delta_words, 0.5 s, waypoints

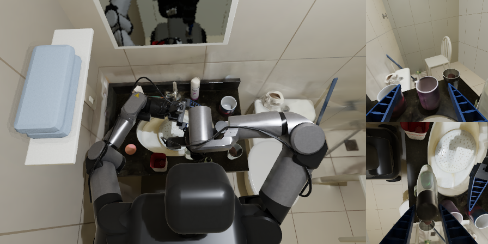R 42 864 233, -1 100 9, -8 -9 99, 38. L 66 900 375, 98 10 -18, -19 16 -97, 75. Camera 1106, -2 93 37, 100 2 0

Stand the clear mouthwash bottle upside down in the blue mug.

R right 130 up 82 away 76 tipaway 6 cw 13 tipleft 16 close 38 L right 0 tipaway 0 open 1
